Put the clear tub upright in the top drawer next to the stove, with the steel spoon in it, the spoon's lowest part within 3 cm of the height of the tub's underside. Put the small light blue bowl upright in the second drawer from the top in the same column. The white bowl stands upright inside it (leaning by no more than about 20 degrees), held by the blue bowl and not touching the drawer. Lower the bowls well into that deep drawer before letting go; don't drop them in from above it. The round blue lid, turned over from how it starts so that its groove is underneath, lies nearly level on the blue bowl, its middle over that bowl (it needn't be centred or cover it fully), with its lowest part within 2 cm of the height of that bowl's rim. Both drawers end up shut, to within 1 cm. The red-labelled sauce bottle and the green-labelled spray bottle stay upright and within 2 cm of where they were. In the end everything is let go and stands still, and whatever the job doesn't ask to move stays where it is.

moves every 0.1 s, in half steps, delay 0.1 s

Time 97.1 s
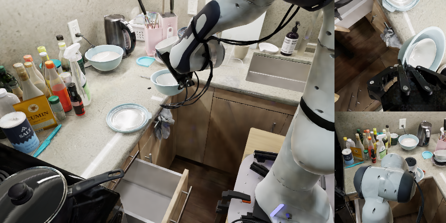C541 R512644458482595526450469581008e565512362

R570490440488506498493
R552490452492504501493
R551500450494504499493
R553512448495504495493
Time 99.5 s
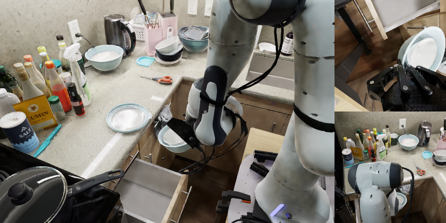C541 R522683409495598517432484571008e547520364

R465510427499482506493
R473508442501486504493
R471508440501486506493
R468510435501484506493
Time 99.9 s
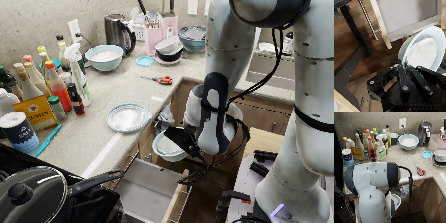C541 R518684399492599515426484565008e545521361

R463512425499482506493
R473510444499486504493
R471510442499486504493
R470510438499484506493
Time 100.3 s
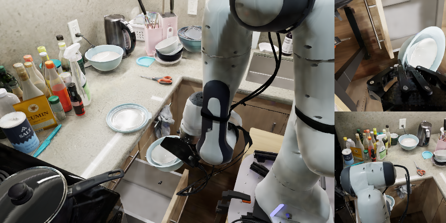C541 R513685388490599513420484558008e543521358

R463510425499482506493
R473510442501488506493
R472510438501486504493
R470510436499484504493
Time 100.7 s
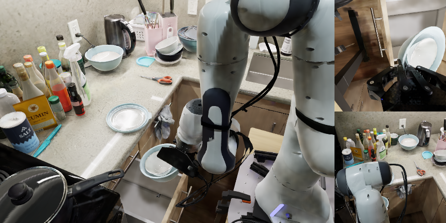C541 R508686377487599510415484549008e540522354

R467510429499484504493
R462510431499484506493
R462512433499484506493
R469534458499490504493
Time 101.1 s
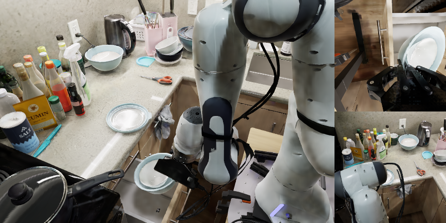C541 R505686367486599507411484542008e538523351

R476558481
R475584503500500500493
R474604513
R470612514500504498493
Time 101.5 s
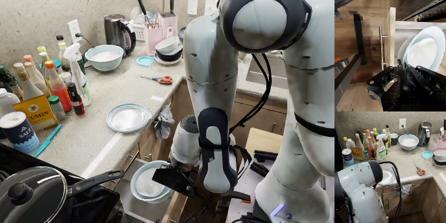C541 R502693363487599506409485538008e531529350

R453608520500504502493
R440602525
R428596527501504506493
R441574523501502508493
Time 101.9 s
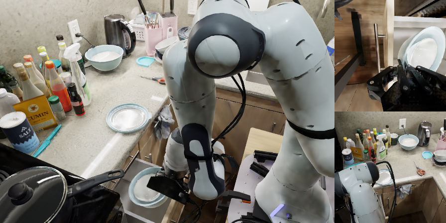C541 R498705366488599506409486538008e521540353

R439570522501502508493
R437572522501502508493
R428576525501502508493
R443564521501502508493
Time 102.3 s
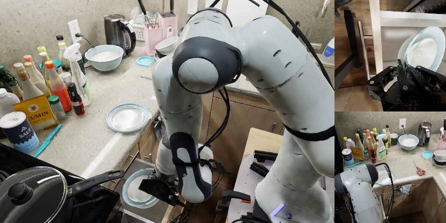C541 R490713369486599507409484538008e515549355

R445572521499502508493
R447578522499502506493
R445580521499502506493
R443590521501500506493
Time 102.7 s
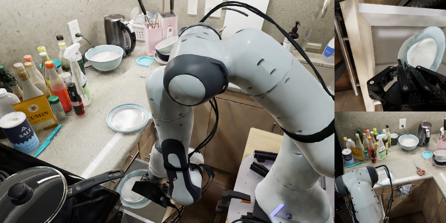C541 R482721373484598508410482539008e511558356

R445598519501500506493
R452596516499500506493
R456602517
R460604515499500506493
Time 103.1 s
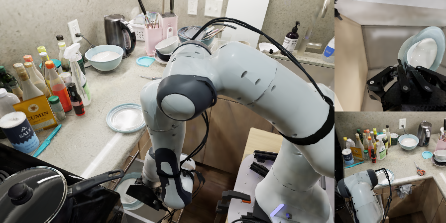C541 R475732375482598509410479538008e508569358

R466590512
R477588507
R484582502
R490572501
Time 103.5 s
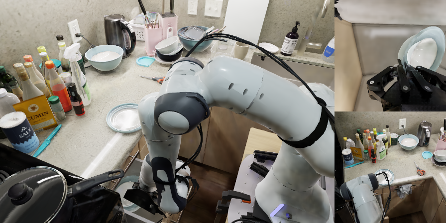C541 R471742377480598510410478538008e506580359

R492566499
R494558499
R496550499
R498538500
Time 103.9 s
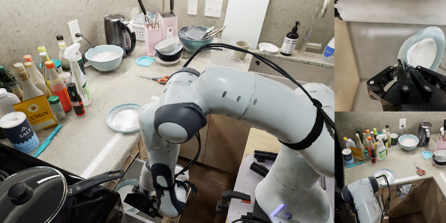C541 R470749377480598510410478538008e506587359

R498534500
R500534498
R500536498
R502538496
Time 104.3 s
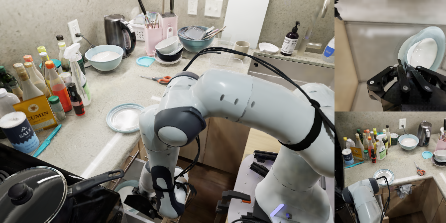C541 R469752378479597510410477538008e506590359

R504540497
R509540495
R511538495
R513536496498502500517
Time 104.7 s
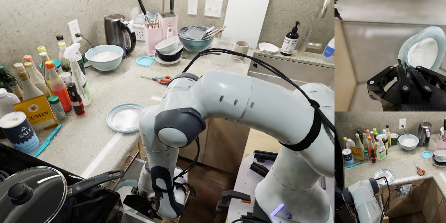C541 R468753378479597510410477537008e506592359

R513534494498502500517
R513534494498502500516
R511528495498502500507
R504516501
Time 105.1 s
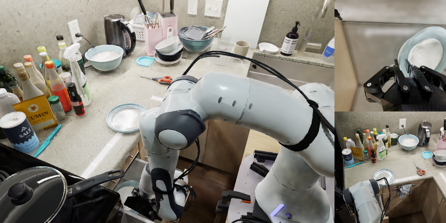C541 R470756377480598509410478538025e506594360

R498504504
R496496503
R498494500
R500494498
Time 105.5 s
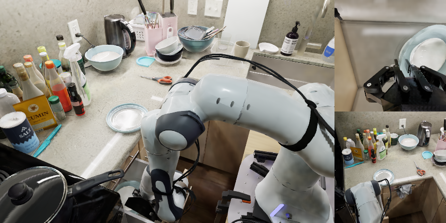C541 R470758378479597509411477539025e507596361

R502494496
R502494498
R502494498
R504494499
R504496499
R504496499
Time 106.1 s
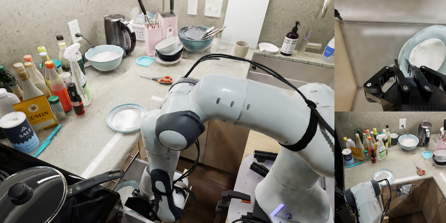C541 R469758377479597509411477539025e507596361

R504496499
R504496499
R502496498
R502496498
hold
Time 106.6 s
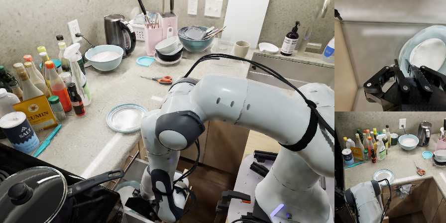C541 R470757377479597509411477539025e507596361

hold
hold
hold
hold
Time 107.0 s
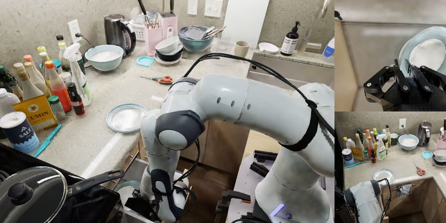C541 R470757377479597509411477539025e507593361

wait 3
R502478502499500496500
R506456501499500494500
R510416497496500487500
R517384494492500481500
R528358489489500474500
R536340486486500470500
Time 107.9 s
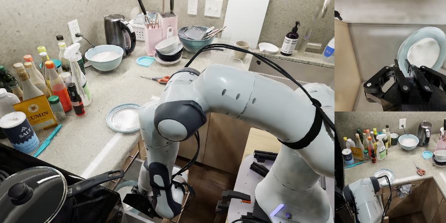C541 R470746377485599508410483540025e508581361

R549334482484500468500
R555332479482502467500
R557334481479508471476
R556336487481512477476
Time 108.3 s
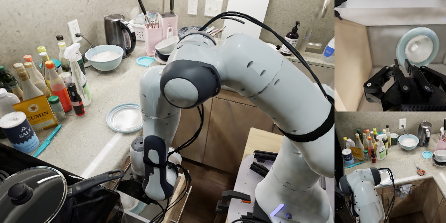C541 R474726376499600502409498542023e512560361

R553338499482522486479
R550338506483530492488
R547340512484538498500
R544340516484544500500
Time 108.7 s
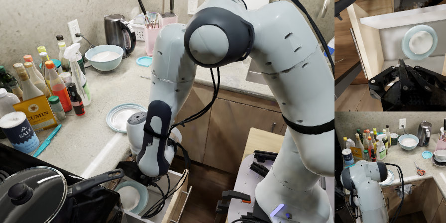C541 R480704376506600494415508552000e525539363

R542340517486548502500
R540340519487548504500
R533346526487550504500
R526354534487550504500
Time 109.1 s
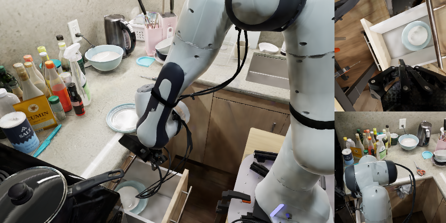C541 R486680380502599485432512572000e544522362

R512370548489552505500
R499386558489554505500
R483412570489552505500
R474434579490548503500
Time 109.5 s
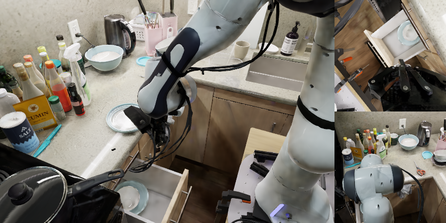C541 R488663387494598480451515586000e557514357

R468454575490540503500
R456472579490536503500
R447484586490536501500
R440494593490536501500
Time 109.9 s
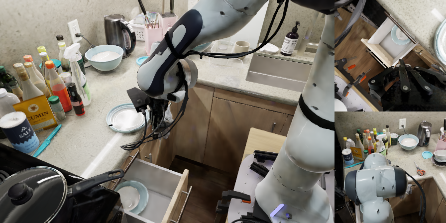C541 R485657396488597478466517592000e560513358

R433504598490536501500
R431510602490536501500
R430514604488536500500
R431516602488534500500
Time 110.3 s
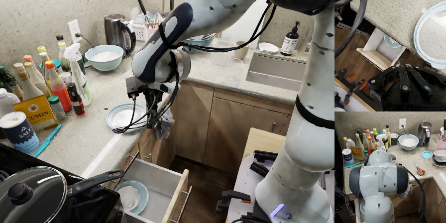C541 R477655409483596478483519597000e556516364

R435516597490530501500
R443514586492526501500
R450514574492522501500
R458512559492518499500
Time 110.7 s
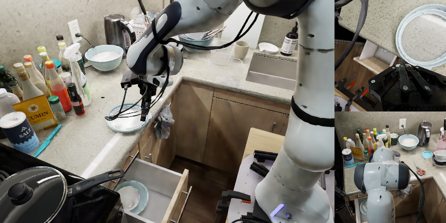C541 R471656418479595477493522597000e552520369

R465510552494516499500
R468508548494514499500
R472506543494514499500
R475506541494512499500
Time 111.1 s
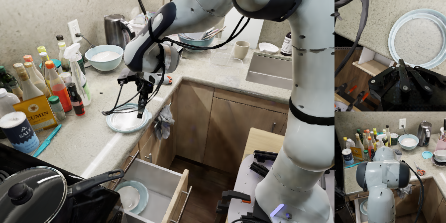C541 R468657423477595477499523597000e549522372

R477506541494512499500
R477508541496512499500
R479508540496510499500
R482508534496508499500
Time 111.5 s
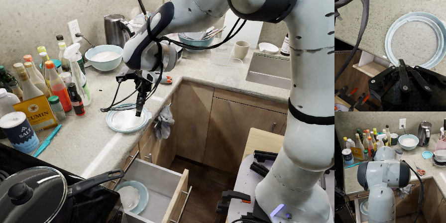C541 R466657426476594477502524597000e548524373

R484506528496508499500
R487506527496506499500
R489506525496506499500
R489506523496506499500
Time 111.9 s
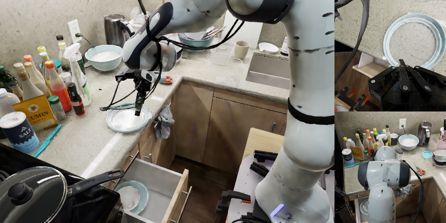C541 R465657427476594477503524597000e547524374

R489506523496506499500
R491506521
R492504515
R495502507
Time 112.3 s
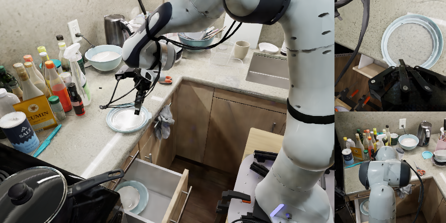C541 R464658429475594476505526596000e547526376

hold
hold
R501498496
R502498496
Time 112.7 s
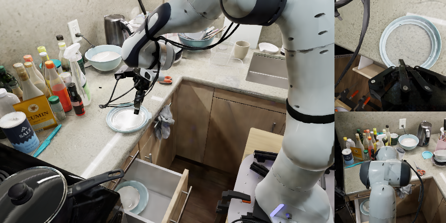C541 R464658430475594476506526596000e546526377

R502498496
R502498496
R502498496
R502498496
R502498496
R502498496
R502498496
R502498496
R502498496
R502498498
R504498499
R504498499
R504520499
R502542498
R500558500
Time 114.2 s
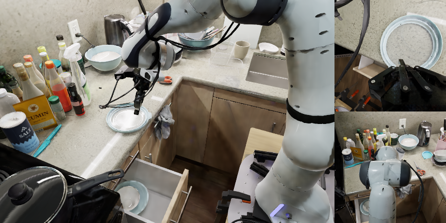C541 R464658429476594475506527596000e546527376

R496568503502498500500
R510560499
R525548495
R544532489
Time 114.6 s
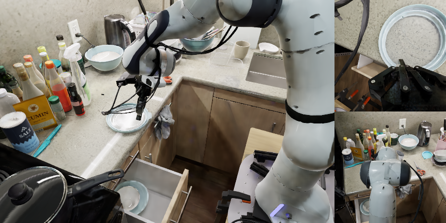C541 R467665427478594475506527596000e545528378

R557518483
R563508482
R571504477
R555504483
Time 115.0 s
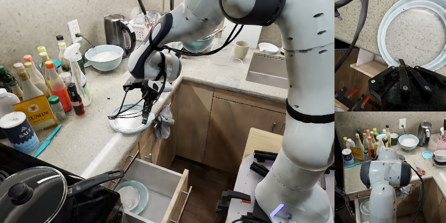C541 R473668425477594475506527596000e546527377

R534504490
R514504498
R504504502
R499480506
